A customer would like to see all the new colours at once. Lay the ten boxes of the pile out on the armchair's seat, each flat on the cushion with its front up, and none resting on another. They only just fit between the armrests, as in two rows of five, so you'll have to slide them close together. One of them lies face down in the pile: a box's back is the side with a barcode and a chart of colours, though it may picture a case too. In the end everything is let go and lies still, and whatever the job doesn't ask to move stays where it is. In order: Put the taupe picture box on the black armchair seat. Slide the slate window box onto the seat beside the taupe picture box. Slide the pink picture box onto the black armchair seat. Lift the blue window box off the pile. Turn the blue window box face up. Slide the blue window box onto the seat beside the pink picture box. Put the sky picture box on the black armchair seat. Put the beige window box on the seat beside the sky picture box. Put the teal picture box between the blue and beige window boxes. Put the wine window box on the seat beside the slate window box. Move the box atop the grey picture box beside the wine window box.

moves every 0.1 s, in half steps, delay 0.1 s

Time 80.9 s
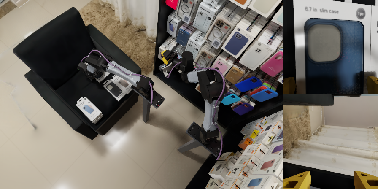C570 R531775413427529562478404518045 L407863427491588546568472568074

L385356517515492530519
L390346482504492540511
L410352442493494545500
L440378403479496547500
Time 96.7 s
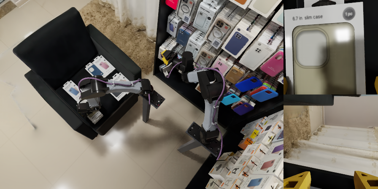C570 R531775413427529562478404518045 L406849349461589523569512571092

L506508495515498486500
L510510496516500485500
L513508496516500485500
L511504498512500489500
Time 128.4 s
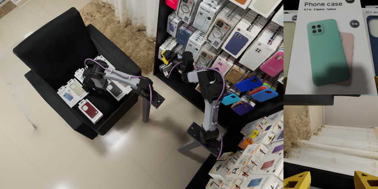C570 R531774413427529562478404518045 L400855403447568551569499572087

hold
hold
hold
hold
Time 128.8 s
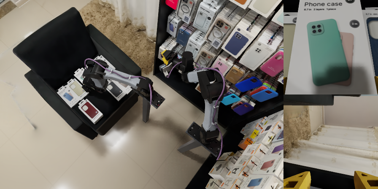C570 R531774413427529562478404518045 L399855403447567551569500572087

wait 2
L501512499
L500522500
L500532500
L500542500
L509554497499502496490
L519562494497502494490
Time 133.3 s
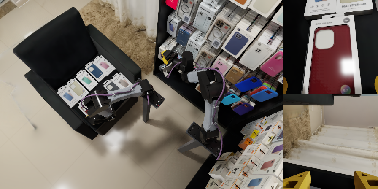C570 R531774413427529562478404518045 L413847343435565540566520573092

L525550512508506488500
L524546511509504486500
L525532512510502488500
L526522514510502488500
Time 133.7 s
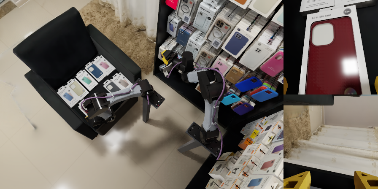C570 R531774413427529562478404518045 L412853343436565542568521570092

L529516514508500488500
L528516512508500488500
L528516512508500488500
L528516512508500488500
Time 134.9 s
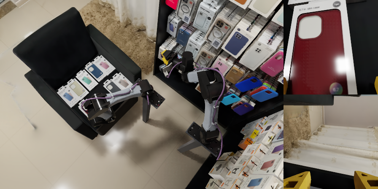C570 R531774413427529562478404518045 L416855344441567545569514571092

hold
L494498497500498503500
L492498494500496503500
L486498488
L482498484
L478498479
L475498479
L477498484
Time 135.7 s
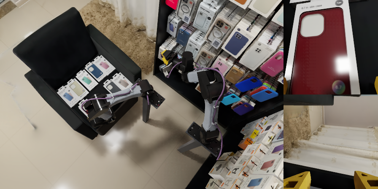C570 R531774413427529562478404518045 L415856343440567544569514571092

L481498488
L483498491
L483498491
L483496491
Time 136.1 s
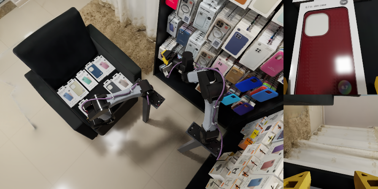C570 R531774413427529562478404518045 L415856342440567544568513572092

L483496491
L483496491
L483496491
L486496491
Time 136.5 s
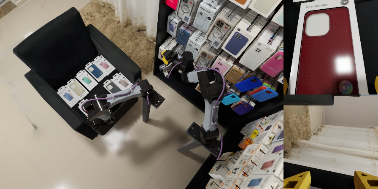C570 R531774413427529562478404518045 L414856342440567544568514572092

L493498496
hold
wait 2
L497502500503500497500
L496506498506500495500
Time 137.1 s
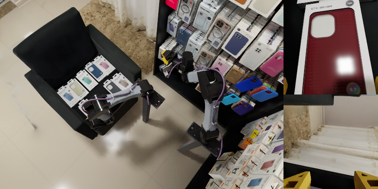C570 R531774413427529562478404518045 L413855341439566544568515572092

L497508497509500489500
L500512497512500486500
L507514502515500484500
L511514506513500482500
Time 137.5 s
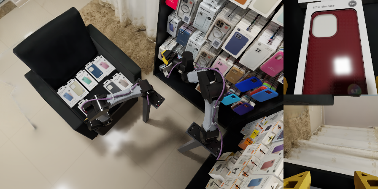C570 R531774413427529562478404518045 L411856340441566547569510572092

L517512509512500483500
L518512511509500486500
L515510510507500490500
L511508506504498493500
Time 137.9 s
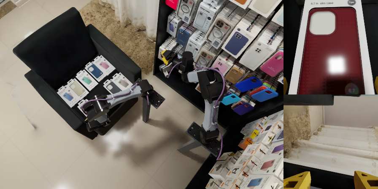C570 R531774413427529562478404518045 L411856340445567549569503572092

L508506506504498496500
L507506504
L507504504
L506502503
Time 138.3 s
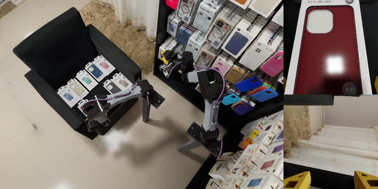C570 R531774413427529562478404518045 L412857341446567550569502572092

L504502502
L504502502
L504502502
hold
hold
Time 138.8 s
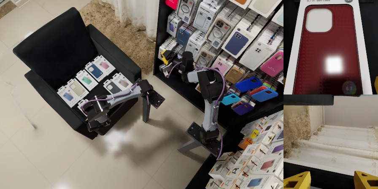C570 R531774413427529562478404518045 L412857341446567550569501573092

hold
L501500501499500499484
L501500501499500499484
L490488501499502501490
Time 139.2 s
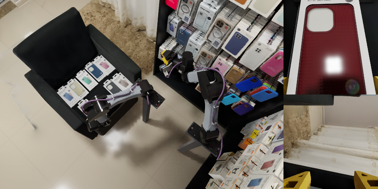C570 R531774413427529562478404518045 L412857341446567550568501573085

L480476499497504506491
L502456511499502501491
L527436524501500499492
L556440546503496497490
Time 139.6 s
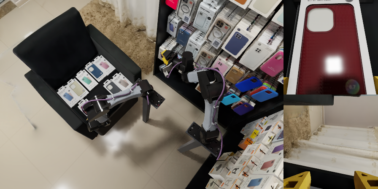C570 R531774413427529562478404518045 L415857342447568551568498573085

L560452556501494501490
L554470561498492510490
L546478558495492515490
L530496543492492518490
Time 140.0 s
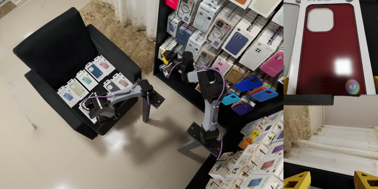C570 R531774413427529562478404518045 L432853355453569555565485574085

L527516535492492515490
L504524516491492517490
L484522501489494518490
L471520492489496518490
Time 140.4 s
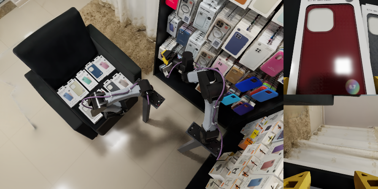C570 R531774413427529562478404518045 L442858363452569555563483576085

L462522486488498519490
L464518490489502518490
L470514498490504515490
L476504506491506514490
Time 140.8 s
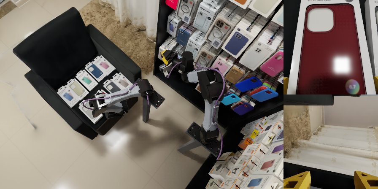C570 R531774413427529562478404518045 L441863363450568554562485577085

L478500512490508512490
L481498515491510511490
L483496514493510510490
L481496512493508510490
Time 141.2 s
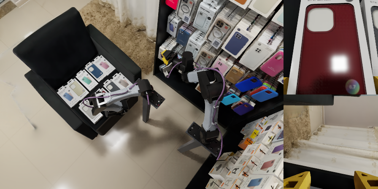C570 R531774413427529562478404518045 L441863366451567556566487574085

L483496514493508510490
L484496509493506510490
L486496505494504508490
L487496501496504507490
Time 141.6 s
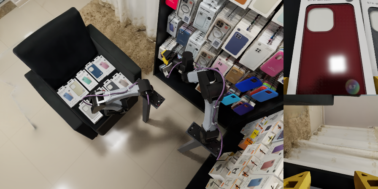C570 R531774413427529562478404518045 L440863367451567556568488572085

L487496501496504507490
L487496501494504505490
L487496501496504507490
L487496501494504505490
L489496500494502505490
L490496498496502504490
L492498497
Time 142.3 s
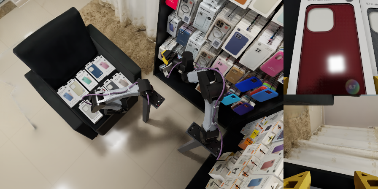C570 R531774413427529562478404518045 L440863368451567556569490572085

L493498496
L493498496
L493498496
L493498496
L493498496
L493498496
L493498496
L494498497
L494498497
L496498496
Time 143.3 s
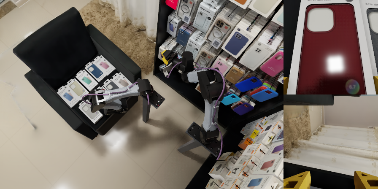C570 R531774413427529562478404518045 L440863368451567556570490571085

L496498496
L496498496
hold
hold
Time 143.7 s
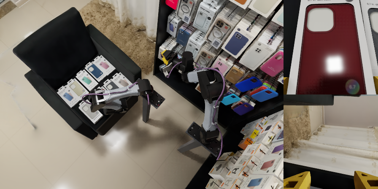C570 R531774413427529562478404518045 L439863368451567556570492571085

hold
hold
L503498503
L503498503
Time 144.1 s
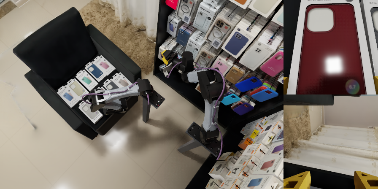C570 R531774413427529562478404518045 L439863367451568555569493572085

L504500504503500500514
L504498504503500500509
L489488500501500504507
L475480496501500507500
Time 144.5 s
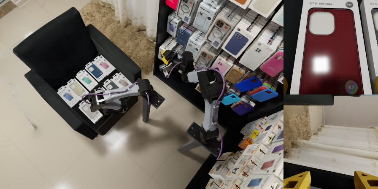C570 R531774413427529562478404518045 L438863367451568555569493572091

L457454483498500513500
L444430470497500517500
L438424443491500517500
L443430422487500512500
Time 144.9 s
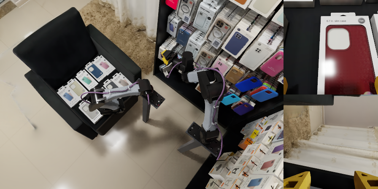C570 R531774413427529562478404518045 L430856364445565553569500572092

L448464412484502509500
L451494415483504505500
L464528441487506501500
L476542460493506498500
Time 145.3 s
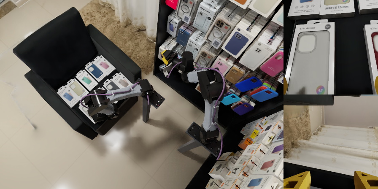C570 R531774413427529562478404518045 L418849348438565545567514573092

L494550481496506496500
L510562493500504492500
L525570504505502487500
L530570505506500489500
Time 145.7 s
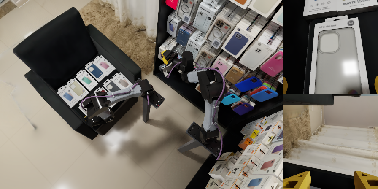C570 R531774413427529562478404518045 L411851343437564543568520570092

L527552505505500490500
L524538505504500493500
L522528506504500493500
L521526508504500493500
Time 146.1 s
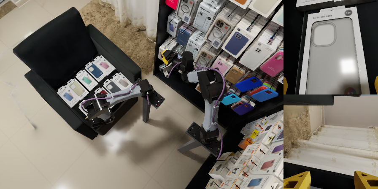C570 R531774413427529562478404518045 L412856342438565543569518571092

L522528506504500493500
L522528506504500493500
L521524508504500493500
L517516509
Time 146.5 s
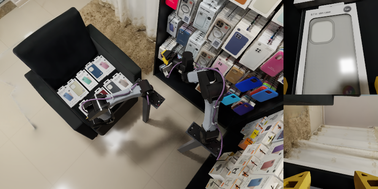C570 R531774413427529562478404518045 L413858342439566544569516571092

L507506504
hold
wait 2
L496500498
L493500496500502503500
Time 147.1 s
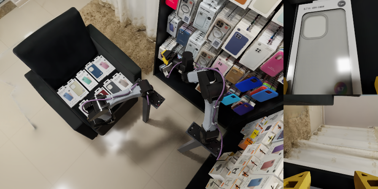C570 R531774413427529562478404518045 L415859343440567545569514571092

L490500490
L489500488
L492502488501500499500
L495504491
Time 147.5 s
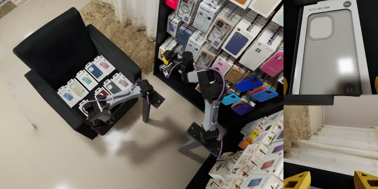C570 R531774413427529562478404518045 L413859341440566545569516570092

L499506496507500493500
L501508499509500489500
L501508499510500488500
L503508500512500486500
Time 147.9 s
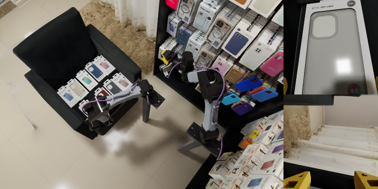C570 R531774413427529562478404518045 L411859341441566547570512571092

L506508503512500486500
L508508506510500485500
L511508506509500486500
L511506506509500489500
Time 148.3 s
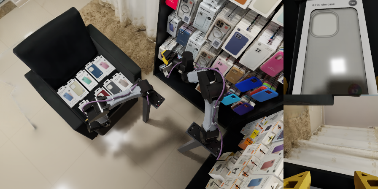C570 R531774413427529562478404518045 L411860340445567550570505571092

L508504506506500492500
L507504504506500495500
L507502504
L504502504
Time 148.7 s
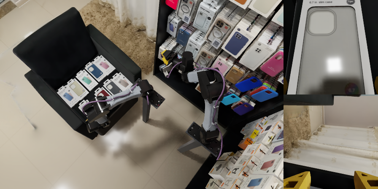C570 R531774413427529562478404518045 L412861341447567551570501571092

L504502502
hold
hold
hold
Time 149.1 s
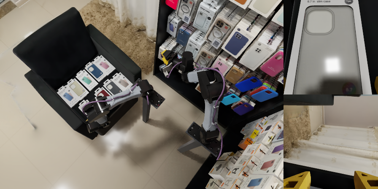C570 R531774413427529562478404518045 L412861341448567552570500571092

hold
hold
L499500501499500501484
L499500501499500501484
L490490504497502503491
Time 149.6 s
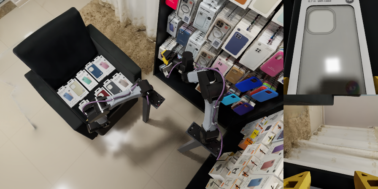C570 R531774413427529562478404518045 L412861341448567552570500571085

L481480506496502504491
L505464517499500501492
L529450525500498497490
L548444546509498492490
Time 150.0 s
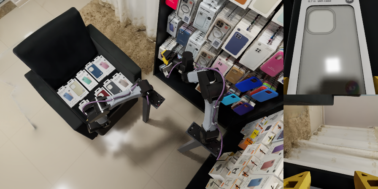C570 R531774413427529562478404518045 L414860342448567553570498571085

L543444552513498491490
L528450553513498493490
L525452556516498493490
L513466546514498498490
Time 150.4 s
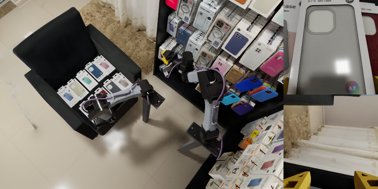C570 R531774413427529562478404518045 L428858352457569558569483570085

L503480535514496500490
L487492515508496506490
L484504509505498506490
L490516507
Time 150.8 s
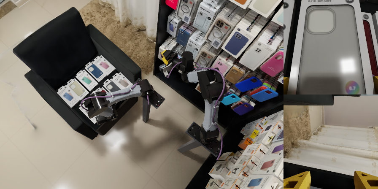C570 R531774413427529562478404518045 L431857357459567562568477570085

L488518505
L487508504
L487498504
L490500504
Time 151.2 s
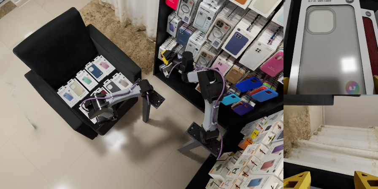C570 R531774413427529562478404518045 L431860358459566563568476569085

L490500501
L490500501
L491500503
L490500501
L493500501
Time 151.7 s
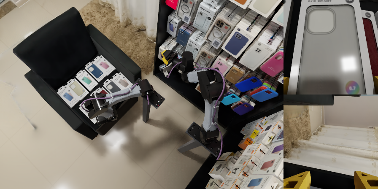C570 R531774413427529562478404518045 L431860358458565563568476569085

L493500501
hold
hold
hold
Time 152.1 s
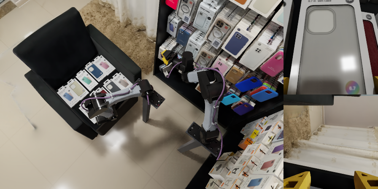C570 R531774413427529562478404518045 L430860358458565564568476569085

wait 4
L496500493
L493500490
L485500481496498501490
L477502472494498503490
L469502466491500505490
L466504461490500507490
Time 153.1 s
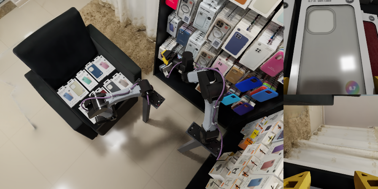C570 R531774413427529562478404518045 L428860357457565563568478570085

L473506459490500507490
L476506460488500505490
L484506465490500504490
L492506474493502504490
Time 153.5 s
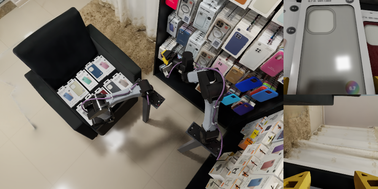C570 R531774413427529562478404518045 L422860352453565559569485571085

L501506483
L503506486496502501490
L506504492
L509504495
